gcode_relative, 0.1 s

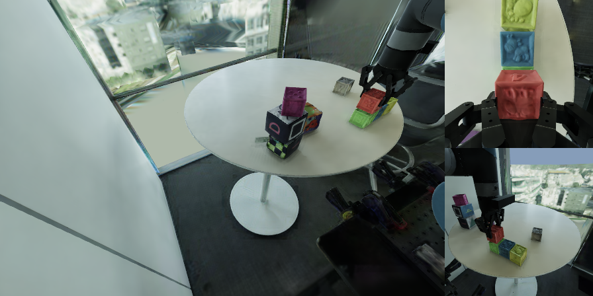R 422 -107 106, 0 1 -100, -99 -12 0, 46. Camera 151 532 460, 65 -23 -72, -42 -90 -10

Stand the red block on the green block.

G91 G1 X-0.2 Y0.0 Z-0.8 A0.0 B0.0 C0.0 S5.7
